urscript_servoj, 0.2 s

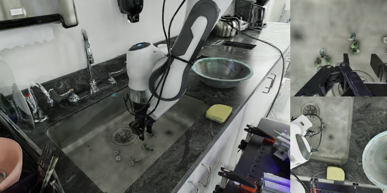R joints 2 30 13 -127 -13 154 29, 516 152 73, -2 0 -100, 8 100 0, 39. Camera 193 590 572, 50 -69 -52, -82 -57 -3
servoj([0.0309, 0.5224, 0.2336, -2.2126, -0.2351, 2.6935, 0.5067])
rq_move(137)

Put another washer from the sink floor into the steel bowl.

servoj([0.0740, 0.6160, 0.1879, -2.1644, -0.2725, 2.7561, 0.5429])
rq_move(135)
